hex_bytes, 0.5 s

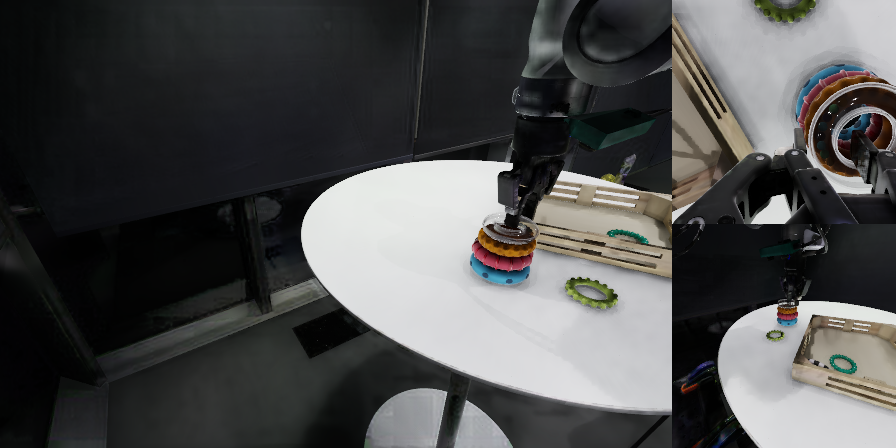R 303 261 489, 0 100 -1, -86 0 -51, 39. Camera 360, -2 47 88, 100 4 0

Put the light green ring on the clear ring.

A4F7546367F97F68075DF
